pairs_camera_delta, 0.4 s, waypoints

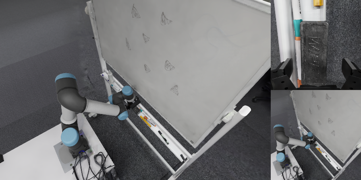R -18 146 1439, 15 50 85, -77 60 -21, 71. Camera 1300, 0 -61 -79

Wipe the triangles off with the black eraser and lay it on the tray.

position x=+12 y=+24 z=+44 rotation rx=-2.3 ry=-1.5 rz=+2.1 grip=-7
